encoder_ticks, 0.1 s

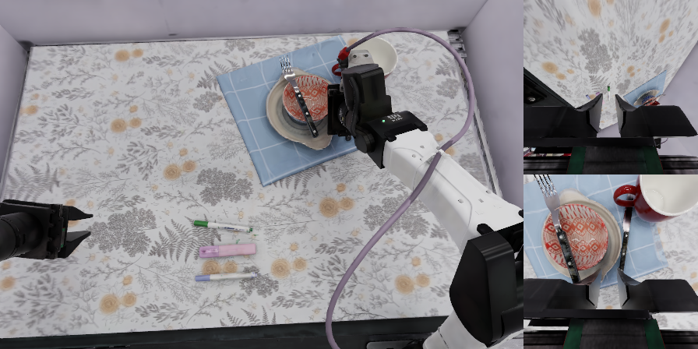R joints 15 115 83 -18 9 9, 492 -189 76, 68 2 -74, 4 -100 2, 30. L joints 8 72 68 -67 3 -74, 260 299 173, 33 0 -94, 93 -15 33, 26. Camera 146 1 746, 32 -2 -95, -4 -100 0
2221,3351,2996,1849,2151,2155,30,2136,2872,2817,1291,2078,1208,26

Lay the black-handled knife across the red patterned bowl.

2206,3317,2922,1948,2184,2174,30,2136,2872,2817,1291,2078,1208,27
